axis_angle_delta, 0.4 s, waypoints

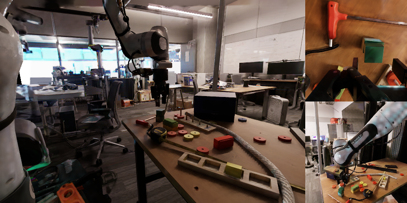R 572 224 94, 2 2 -100, 95 30 2, 54. Camera 78 -308 255, 63 75 -20, 77 -64 -3

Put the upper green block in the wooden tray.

position: 0.2 0.6 -1.3; rotation: -0.62 0.42 -0.66 2.0; gripper: 5.5
